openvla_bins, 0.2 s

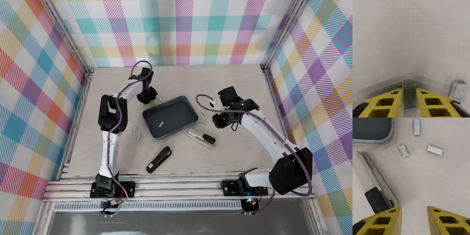R 204 15 914, -12 18 98, 87 -45 19, 23. L -150 -103 1143, 11 26 96, 84 -54 5, 11. Camera 951, -1 -50 -87

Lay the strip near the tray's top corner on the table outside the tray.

128 128 128 128 128 128 63 128 128 128 128 128 128 0
